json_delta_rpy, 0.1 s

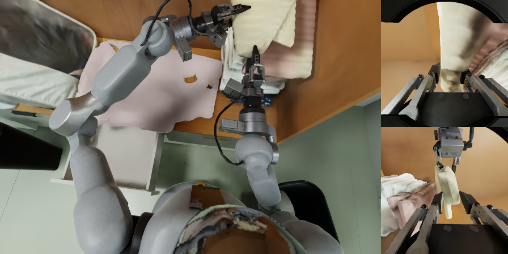R 515 -81 799, 99 7 12, -12 -7 99, 41. L 651 -51 812, 46 -89 -1, 5 4 -100, 38. Camera 111 51 1280, 30 4 -95, 13 -99 0

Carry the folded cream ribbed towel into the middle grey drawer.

{"right": {"position": {"x": -1.7, "y": 11.3, "z": -1.0}, "rotation": {"roll": 0.8, "pitch": 0.1, "yaw": 2.4}, "grip": 0.00}, "left": {"position": {"x": -2.9, "y": 16.6, "z": -1.0}, "rotation": {"roll": 0.8, "pitch": 0.1, "yaw": 2.3}, "grip": 0.00}}
